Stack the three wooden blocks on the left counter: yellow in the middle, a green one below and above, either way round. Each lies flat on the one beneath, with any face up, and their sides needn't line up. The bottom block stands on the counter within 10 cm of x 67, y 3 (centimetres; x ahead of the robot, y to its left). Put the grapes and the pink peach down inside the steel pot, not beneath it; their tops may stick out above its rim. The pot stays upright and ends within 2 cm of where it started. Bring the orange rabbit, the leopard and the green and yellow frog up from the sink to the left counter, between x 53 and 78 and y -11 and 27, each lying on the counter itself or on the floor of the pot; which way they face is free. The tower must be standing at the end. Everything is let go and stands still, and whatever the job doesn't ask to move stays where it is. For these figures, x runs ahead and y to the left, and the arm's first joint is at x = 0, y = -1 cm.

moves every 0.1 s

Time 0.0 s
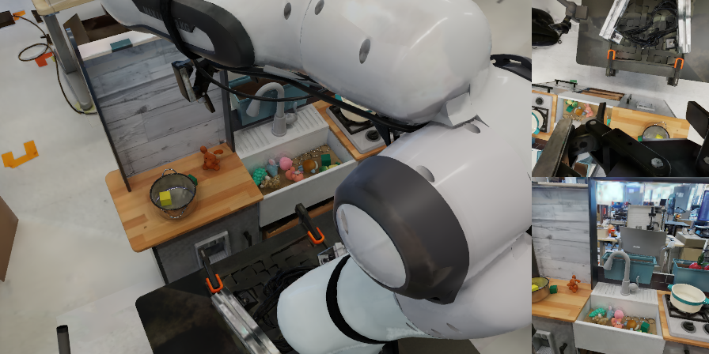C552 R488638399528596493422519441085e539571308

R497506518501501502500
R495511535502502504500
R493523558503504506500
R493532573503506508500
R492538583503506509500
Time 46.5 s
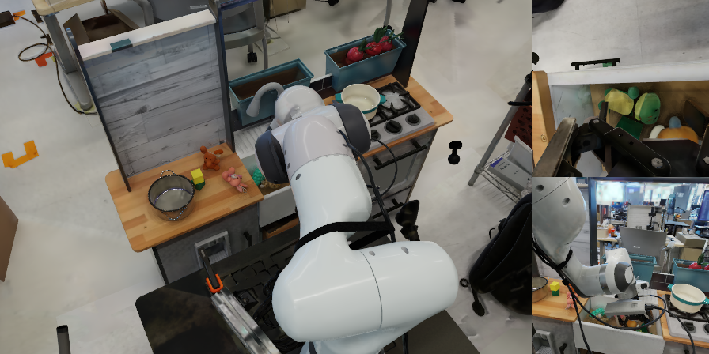C552 R548802491540592500415537463080e522666400

R496503504
R496502503502500502460
R496503503502500502460
R496503503502500502460
R496503503502500502460
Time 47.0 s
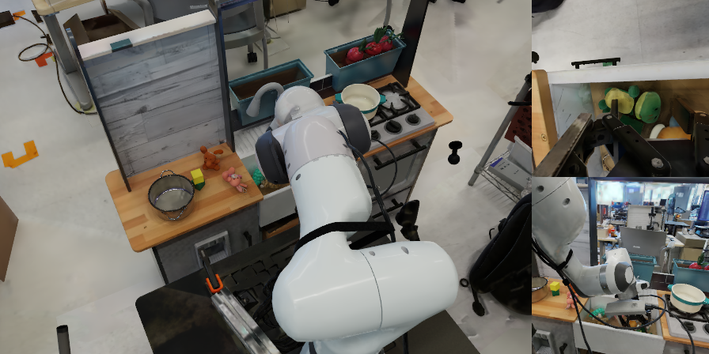C552 R548802491540592500415537464056e522667400

R496503503502499502460
R497502503502499501460
R498502502501499501460
R499502500500500501466
R500502500500500500474
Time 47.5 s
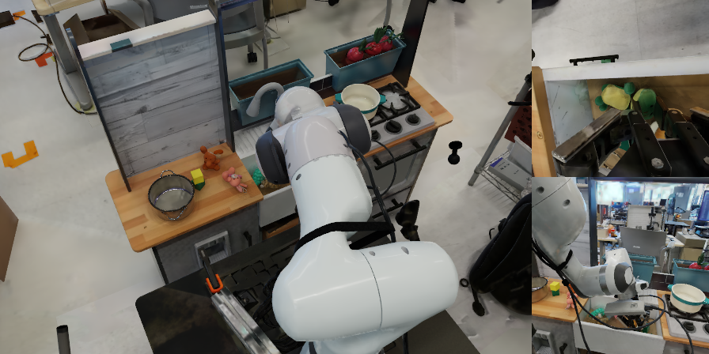C552 R547802492539592502414537464017e522667400

R500501500500500500483
R500500500500500500485
R500500500500500500485
R500500500500500500485
hold
hold
hold
hold
R500499500
R500498500
R500498500
R500498500
R500498500
R500498500
R500498500
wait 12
R499483497
R497466496
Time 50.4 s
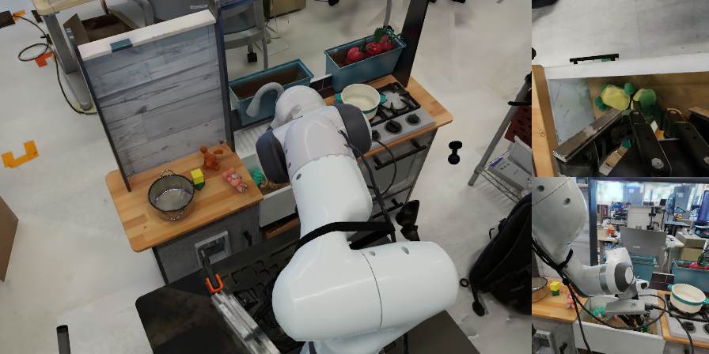C552 R547801492538592502414536464016e522664400

R493440493
R489420489499498500490
R476414473499496500490
R466416458498493500490
R453427443497491501490
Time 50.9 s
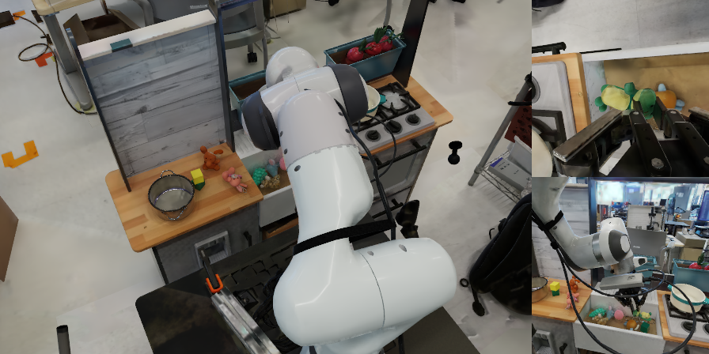C552 R539776491537593505414536463016e516640399

R445437435497490501490
R440445434498490501490
R438450436499490501490
R436455439501490501490
R434459443501490501490
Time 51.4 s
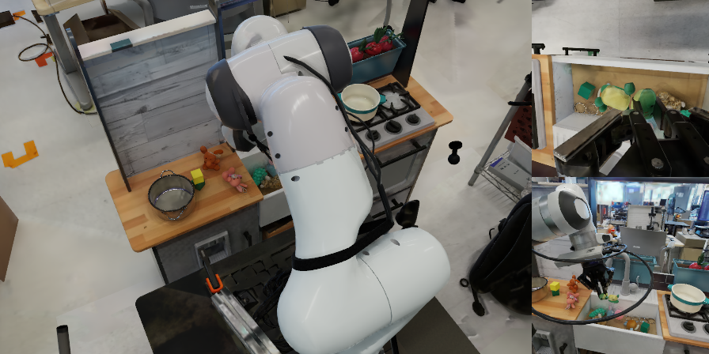C552 R516760473534594507419533452015e505616388

R434463447502489501490
R434465451502489501490
R433467457503489502490
R431469463503489502490
R424467474503488502490
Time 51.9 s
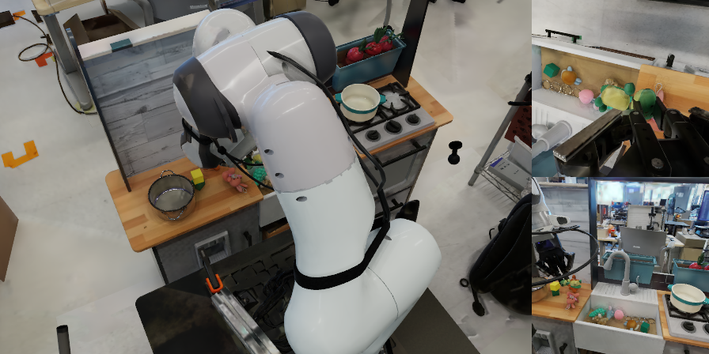C552 R485747454529595513427531439015e497601372

R416466483503488501490
R417473482502488500490
R420481479502489499490
R421488481502489499490
R421492483503490498490
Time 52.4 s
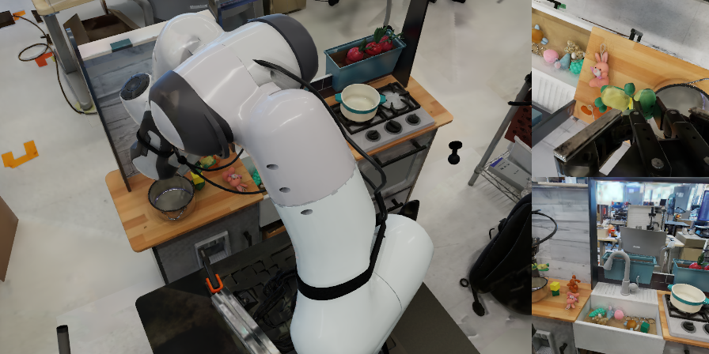C552 R455740444523595519436529429015e491597364

R419496488503490498490
R416501493504491497490
R413511499504491497490
R412519504504492497490
R417535513504492497490
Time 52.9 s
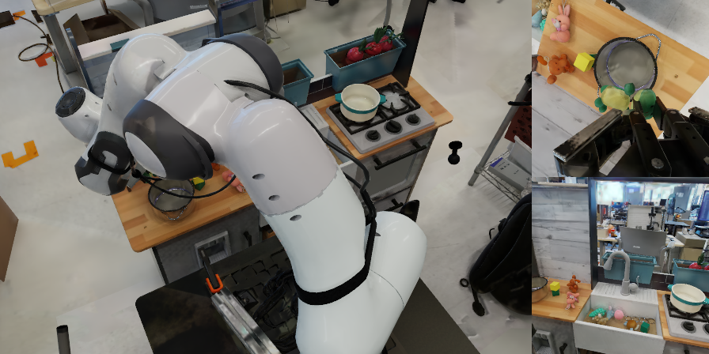C552 R421739435518595524448530420015e481605360

R421547522504493497490
R438567531504494497490
R452581538503495497490
R474587538503496497490
R488587535502497498490
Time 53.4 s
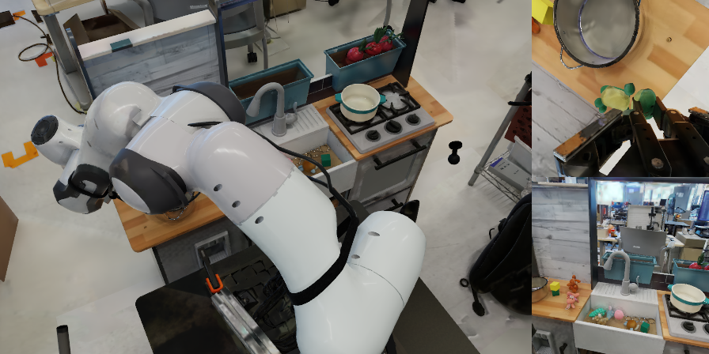C552 R404757440518594528453533418015e470627364

R496570530501498498490
R496553526
R494531519
R493516512
R494508506
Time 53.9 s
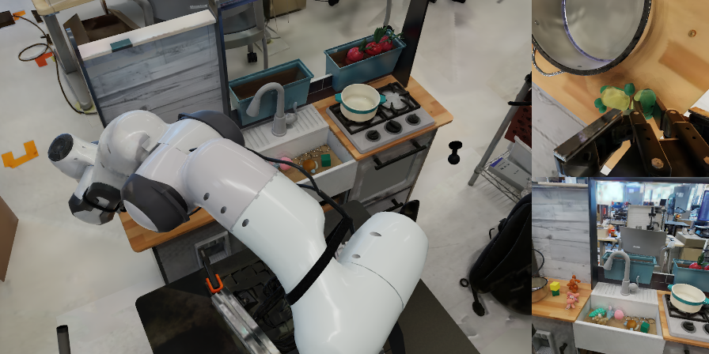C552 R405776445519594528453534418015e469646369

R497505503
R498505502
R498505503
R499505503501498500522
R499505503501498500522
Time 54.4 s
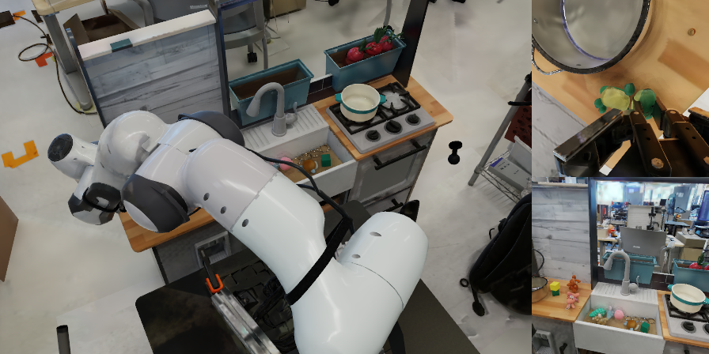C552 R405776445519594528453534418019e469646369

R499505503501498500522
R499505503501498500514
R498505502501498500506
R498504502
R498503502
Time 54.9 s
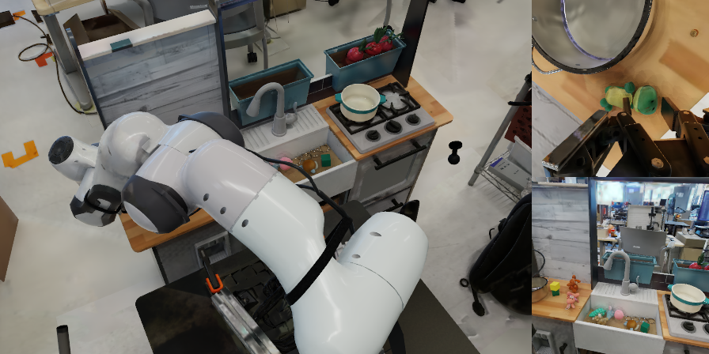C552 R405778445519594529455535418037e469647369

R498501502
R498500502
R498500502
hold
hold
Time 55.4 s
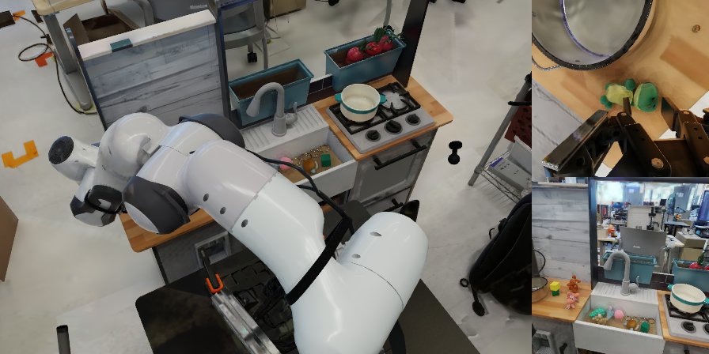C552 R404778446518594530455535418037e469647369

hold
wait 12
R502484492
R503468484499500500500
R521450475497499501500
R541435467496499501500
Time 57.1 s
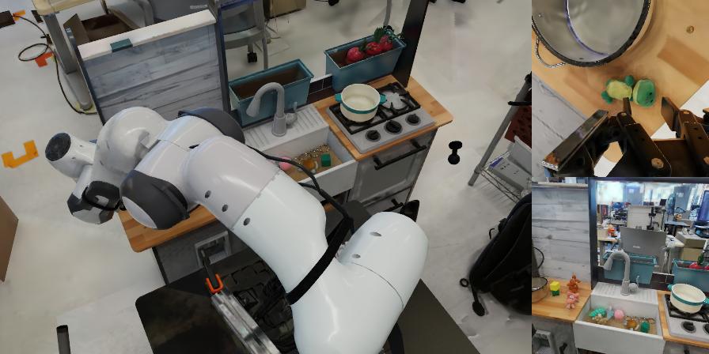C552 R404772445518594529455534417037e470641369

R566437464494498502530
R585445461493497503530
R599461465492497504527
R606475469492496505519
R606486478491496505511
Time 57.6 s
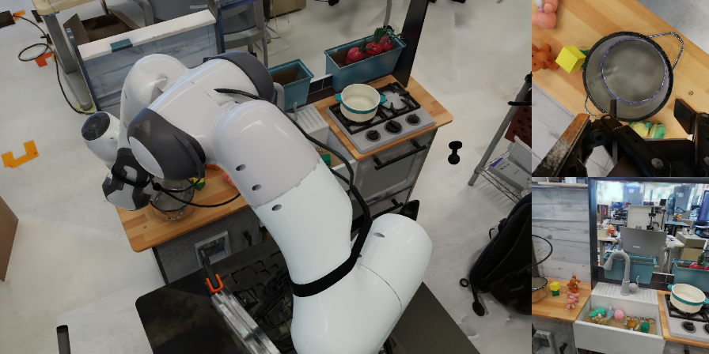C552 R431759440516596523458528414065e481615370

R603493486491496506500
R598501494492496507500
R593508500492495507500
R586508516493495508500
R578507530493495508500
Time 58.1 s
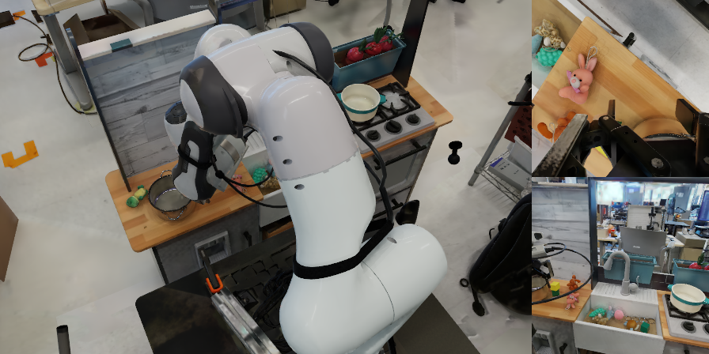C552 R464762442511598514462517409066e498608379

R574508539494496508500
R572514543495496508500
R568522546495497507500
R563529549494497506500
R556532555494498506500
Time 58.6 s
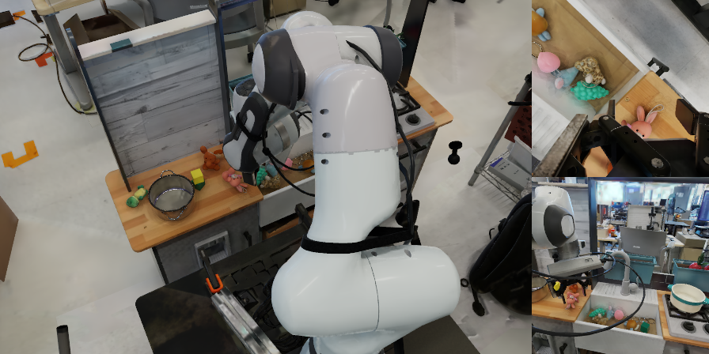C552 R494766459504600507467508406066e523612391

R550534561494498506500
R536531563495499505500
R525529562496500505500
R508523541497500504500
R496517521498501503500
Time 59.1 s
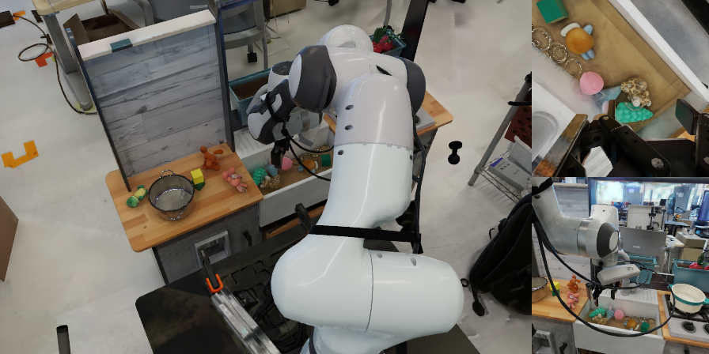C552 R512775481501600502469502405066e537629399

R491512507499501503500
R491507500
R494504499
R497502499
R497502499
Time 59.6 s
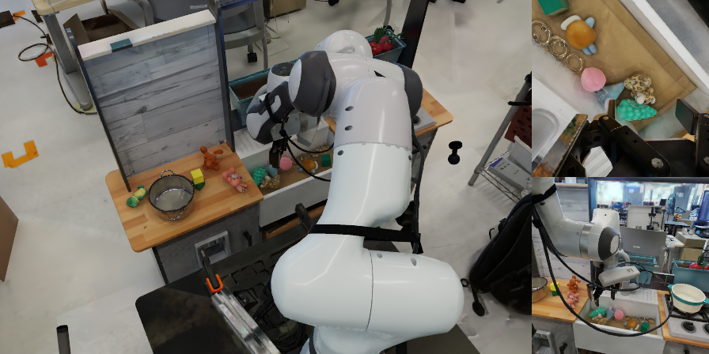C552 R510777482499600502469502405066e537633400

R497503498
R498503498
R499502499
hold
hold
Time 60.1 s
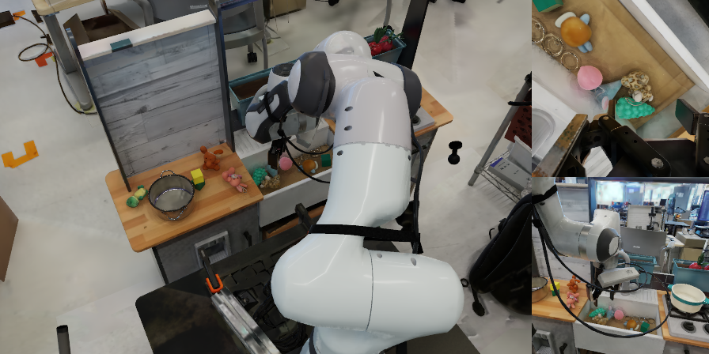C552 R509777482497600501468500405066e537633400

hold
R502500500
hold
hold
hold
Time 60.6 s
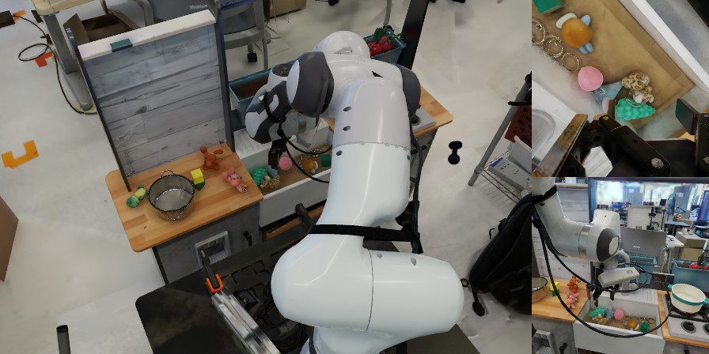C552 R509777482498600501469500405066e536633400

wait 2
R498512503500505500510
R496524507499509499510
R493545506499516499508
R491562504499522498500
R493568501499518498500
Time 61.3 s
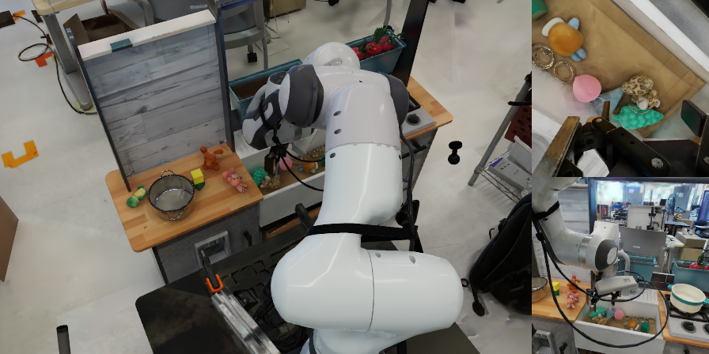C552 R508788481499600499457499410076e533642401

R495568502500512499500
R497554505501507500500
R499541509502505500500
R500524509503505500500
R500513508503504500500
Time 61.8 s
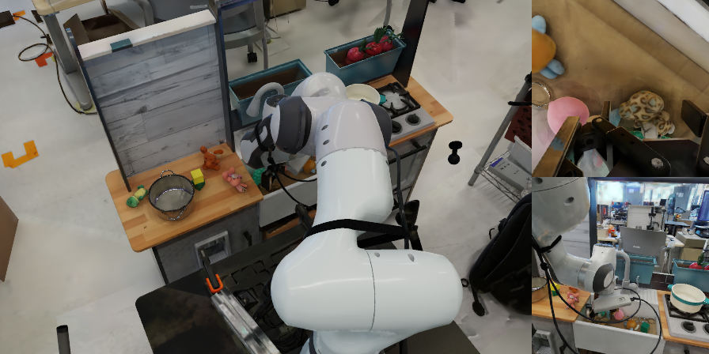C552 R508804480500600498452498412076e530657402

R499505505502504500500
R499502502502503500500
R500502501502503500460
R500502500502503500460
R500502500502503500460
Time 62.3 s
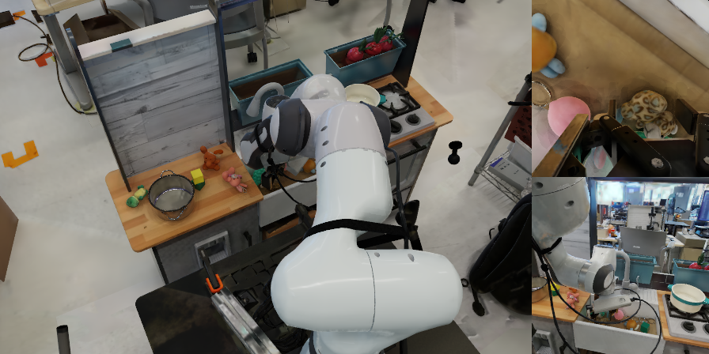C552 R507805481500600498452499412061e530659402

R500502500502503500460
R500502500502503500460
R500502500502504500460
R500502500501503500461
R500502499501502500462
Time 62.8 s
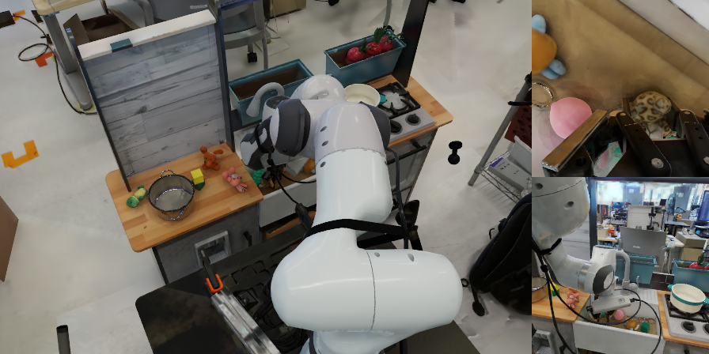C552 R507805481500600500449500414038e530659402

R500501498500501500462
R500501498500500500462
hold
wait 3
R501499500
R501497500
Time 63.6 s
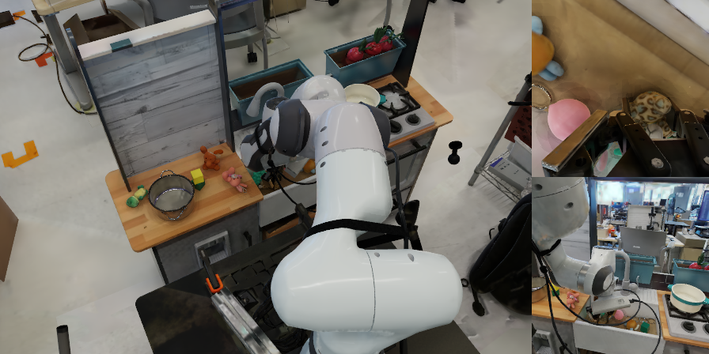C552 R507806481500600500449500414038e530659402

R501497500
R500497500
R500497500
R500497500
R500497500
R500497500
R500497500
R500497500
R500498500
R500498499
R500498499
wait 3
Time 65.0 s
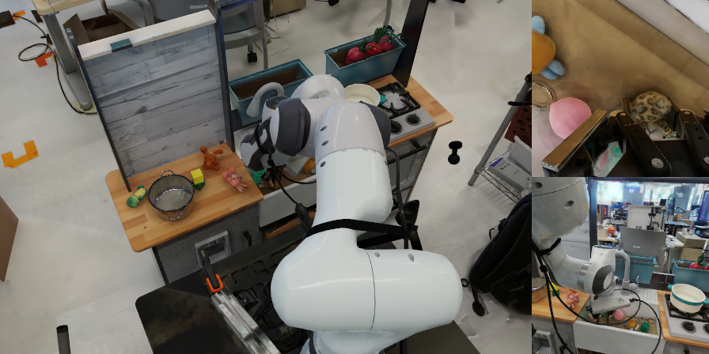C552 R507805481500600500449500414038e530658402

hold
hold
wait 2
R499485498
R498470496501501500490
R493446493502502500490
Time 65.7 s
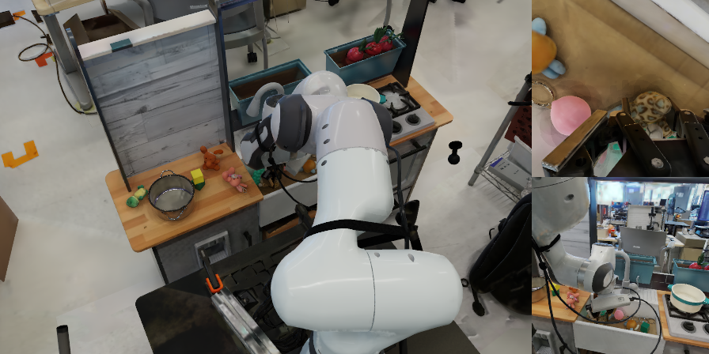C552 R507802481500600500449500414038e530654402

R488428490503503501490
R483418481503504501490
R480414473503505501490
R474420462503506501490
R468427455504507500490
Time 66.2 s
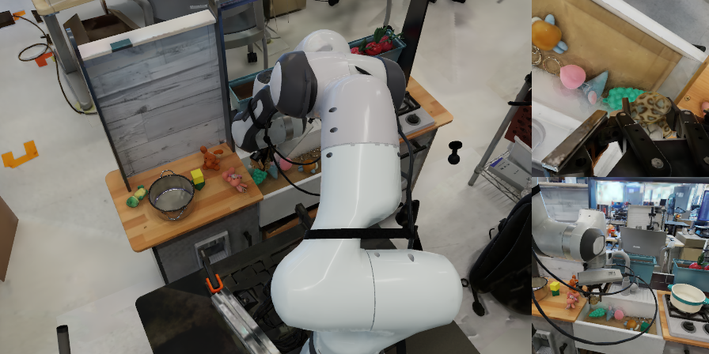C552 R499775476498600504444502417038e528628398

R458440449504507500490
R452450446505507500490
R448470442505507500490
R448487441505508500490
R450509459505507500490
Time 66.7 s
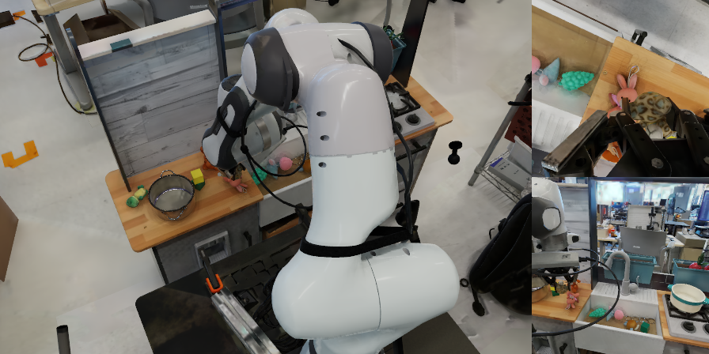C552 R478762454497600507438503422038e518610389

R451525479505506501490
R468541500505505501490
R483554513505504501490
R494555522504503500490
R497550526504502500490
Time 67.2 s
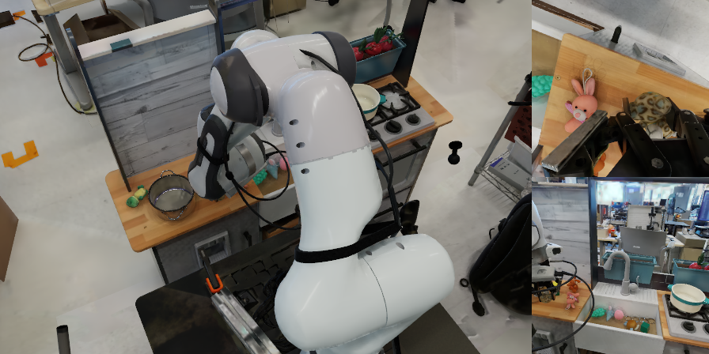C552 R469774446497600508435504424038e507616389

R497536524504501500490
R496522520504501500490
R497513514504501500490
R498508511504501500490
R498506511504501500490
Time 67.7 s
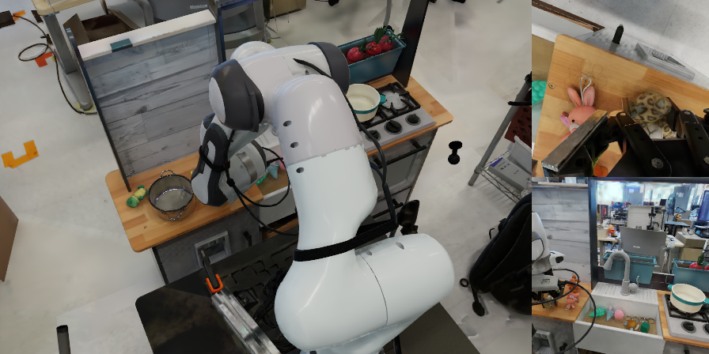C552 R469780447496600509434504425038e506622391

R498506511503500500490
R499506511503500500522
R499506511503500500522
R499506511503500500522
R499506511503500500516
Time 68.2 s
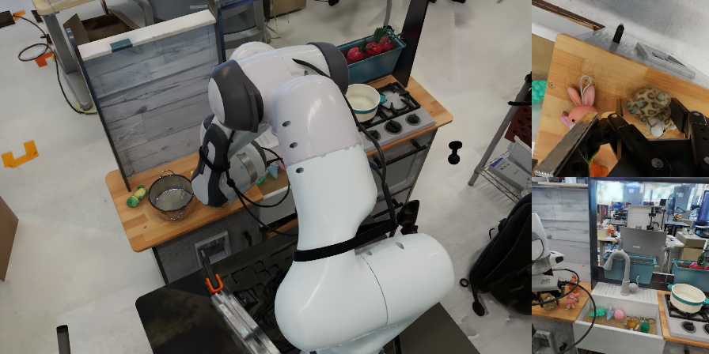C552 R469780447496599510434505425056e505623391

R499506510503500500507
R498505509
R497504506
R497502504
R498500502
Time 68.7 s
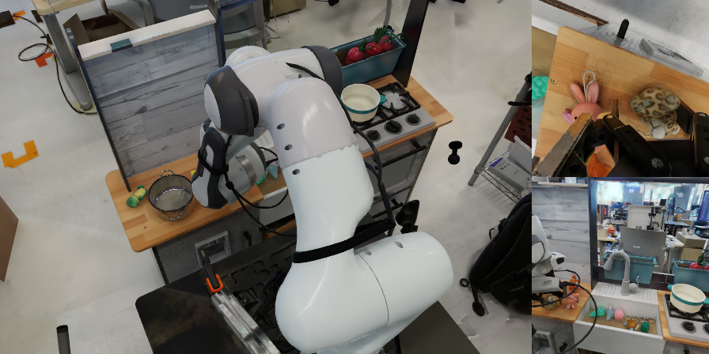C552 R468781450496599512434507425060e504625391

hold
hold
R502499499
R502499499
R501499499
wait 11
R503485493
R505472488
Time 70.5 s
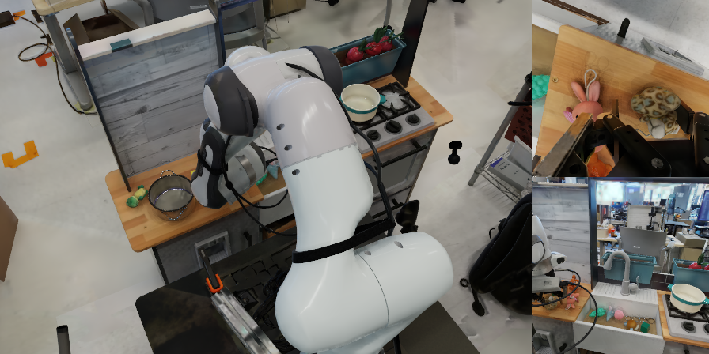C552 R468781450496599512434507425060e503625391

R506448487500501500500
R506429489500502501500
R514431513500510504494
R524440534499517507494
R536464545499523510500
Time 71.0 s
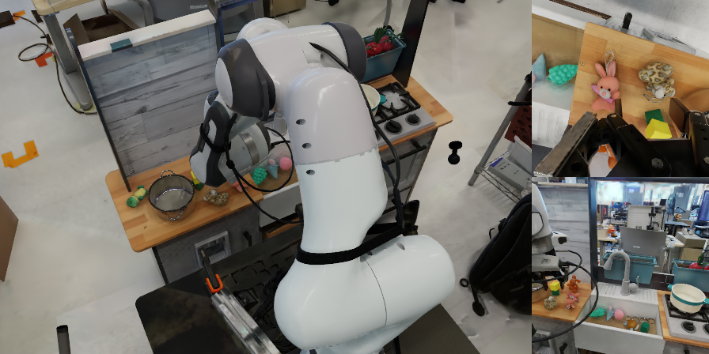C552 R472761455493599515426505432053e512610387

R543486547499526513500
R543506544498528515500
R537516544498530516500
R531524545499530517500
R527529547499531518500
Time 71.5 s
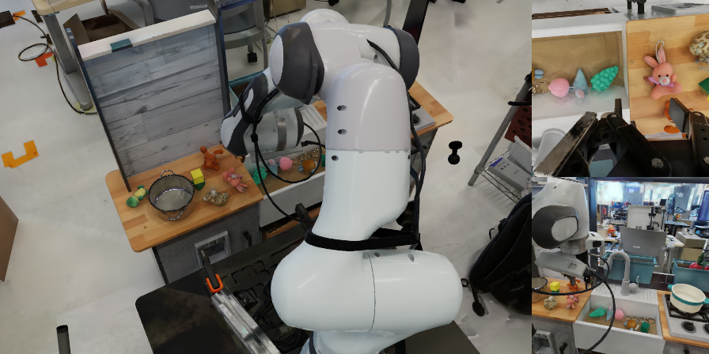C552 R491760470482597516408489463053e530613392

R525536548499530518500
R526540549498530518500
R521544546499526516500
R515546542499522514500
R503536527500515510500
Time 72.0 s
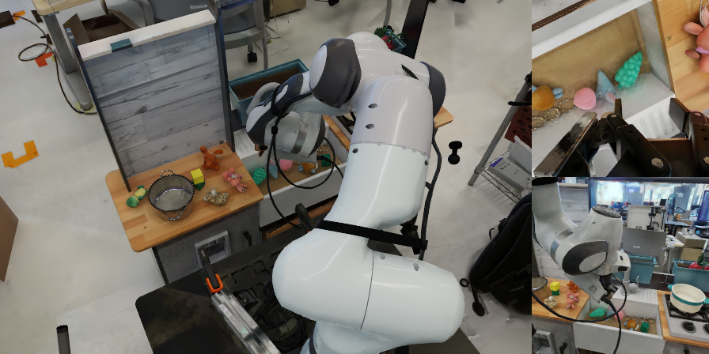C552 R503772482471594520404472492053e545628398

R495525515500510507500
R490514509501506504500
R491506508501504502500
R493502509501504502500
R496502509501504501500
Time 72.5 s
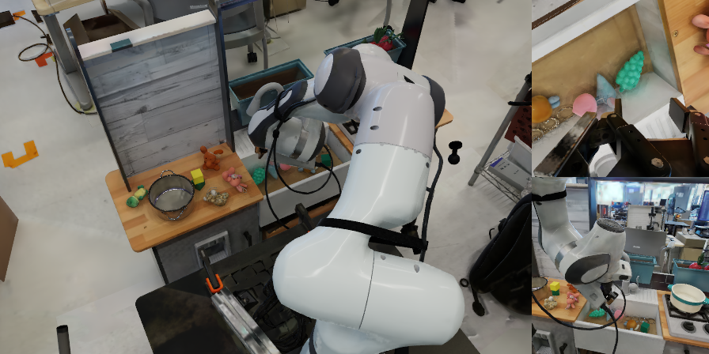C552 R502776483468593521405469496053e547634399

R496502508501504501500
R497503507501503501500
R497503506501503501500
R497504504
R498503503
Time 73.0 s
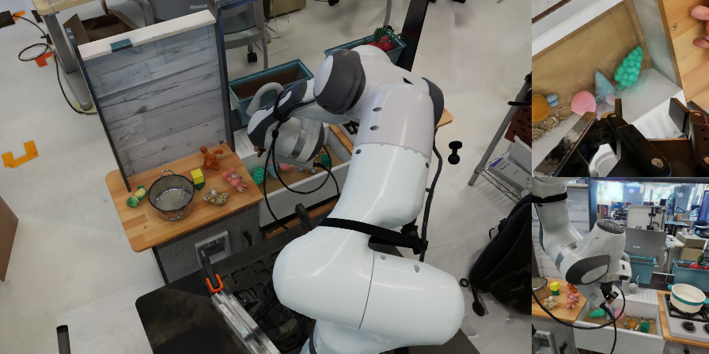C552 R501777485468592522405468498053e547635400

R499502501
hold
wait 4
R502509503500500500500
R503519507499501500500
R502530507499503500500
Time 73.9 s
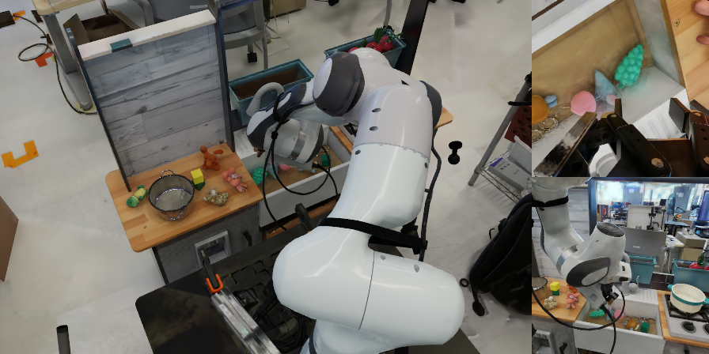C552 R501778486468592523406467499053e547637400

R500538505499504500500
R498544502499504500500
R496545502500505500500
R493544506500504500500
R491542509500503500500
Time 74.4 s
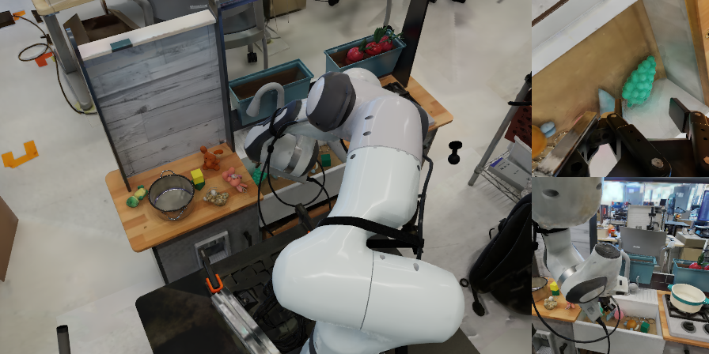C552 R499793485468592523406466505053e544650402

R490539513
R489537515
R491532515
R493528513
R497520509
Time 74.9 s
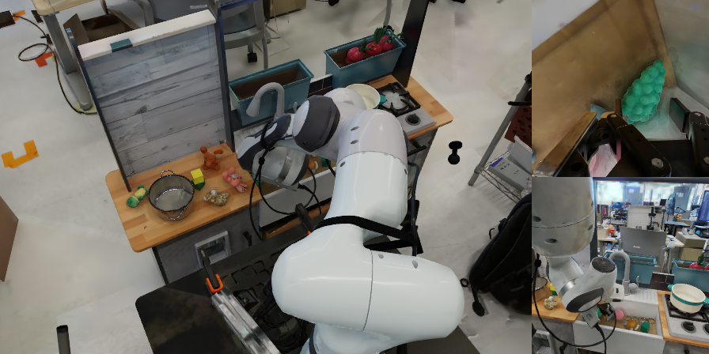C552 R494803489468591525406465505053e539663401

R500512505
R502507502
R503503499
R503502498
R503502498
R502502498
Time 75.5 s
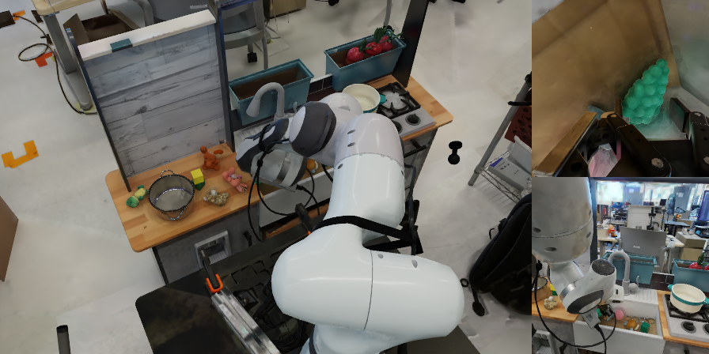C552 R493805490468591526406465505053e538666401

R502502498
R502502498498500499460
R502502498499500499460
R501501498499500499460
R500500499499500500460
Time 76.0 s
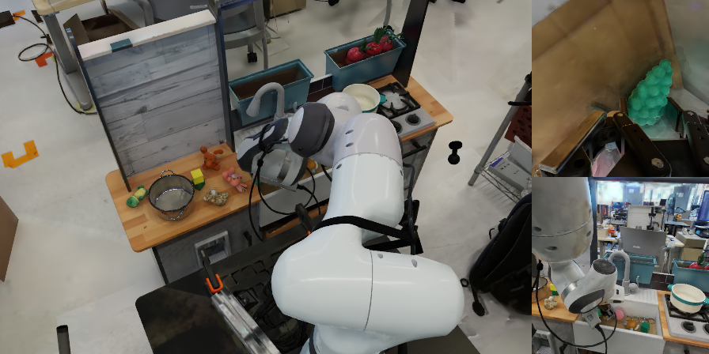C552 R494805490469592524406466506043e537666401

R500500499499500500460
R500500499500500500460
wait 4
R500499498
R501498498
R501498498
R501498498
R501498498
R501498498
R501498498
R501498498
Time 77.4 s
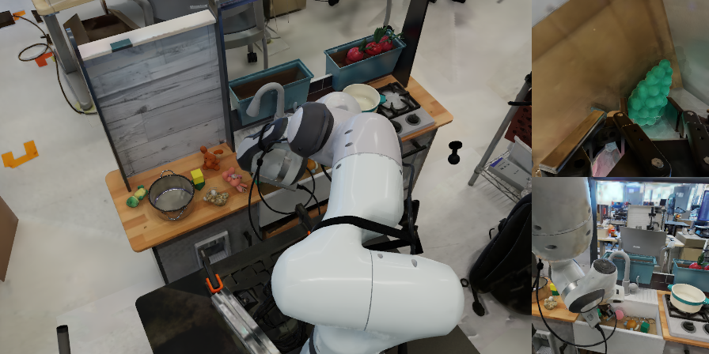C552 R494805490469592524406466506043e537666401

R501498499
hold
hold
hold
R501499502
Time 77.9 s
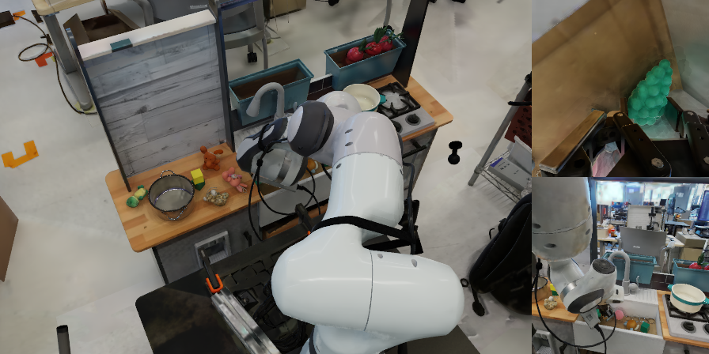C552 R494805489469592524406467506043e537664401

R500499502
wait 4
R502482497
R505465492
R510442484
R514424476498499500490
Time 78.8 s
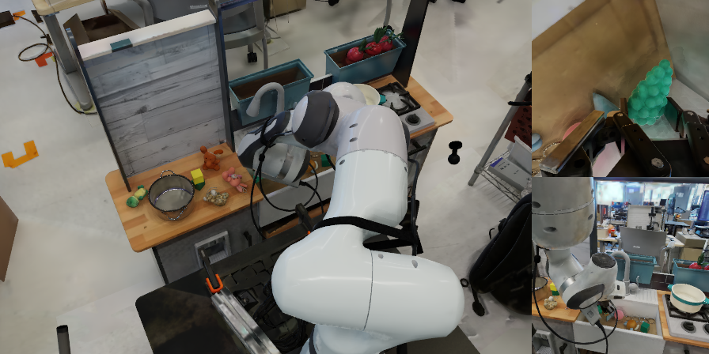C552 R496797489469591526406467506043e539656401

R506412467496496497490
R497406458495494495490
R477413450494492493490
R462423443493491491490
R448441440492491489490
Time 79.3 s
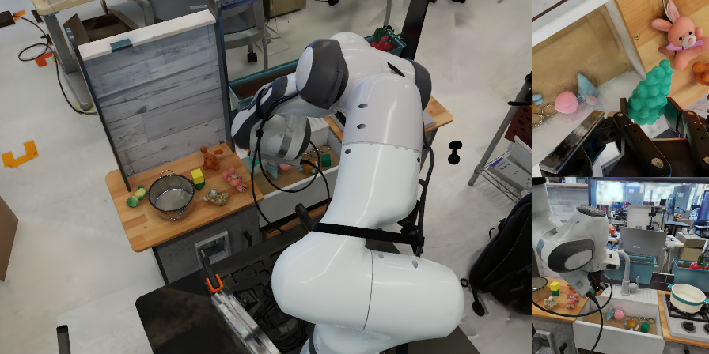C552 R491767479472593522404472496043e537625397

R439454442492491488490
R430462455493491487490
R424466468493491488490
R422479469493491488490
R423492465494491489490
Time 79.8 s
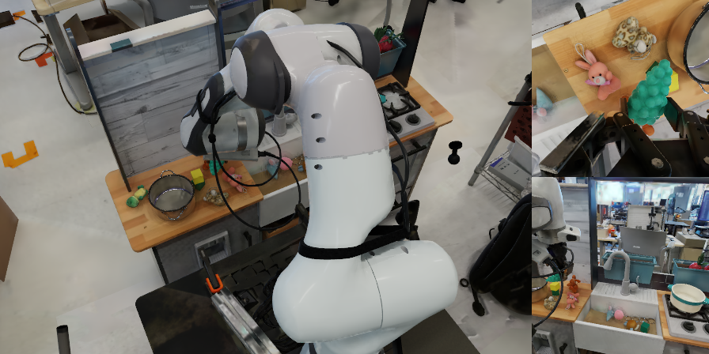C552 R463755461482598512403484483043e513610387

R423503465494492489490
R422510466495492490490
R428512474496493491490
R434515482497495492490
R459515492498497494490
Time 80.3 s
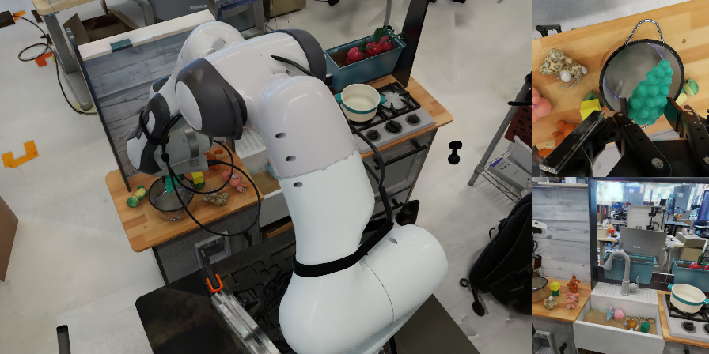C552 R435755446488599504404490473043e496610379

R480514500499499495490
R495512506500501496490
R500509509500501496490
R498506508500501496490
R495505506500501497490
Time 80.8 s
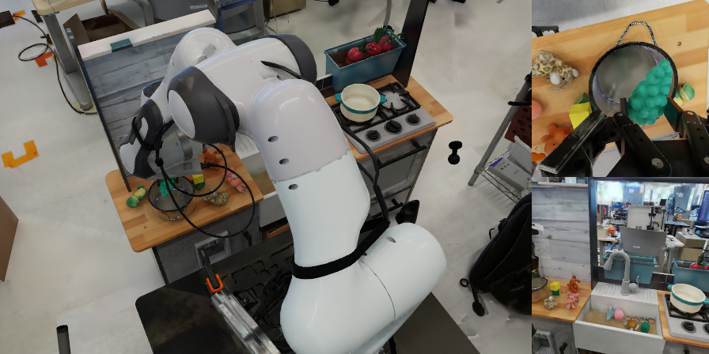C552 R434757445490599504404491473043e493612379

R494506505500501497490
R494506505500501497490
R494505505
R495504504
R497503503
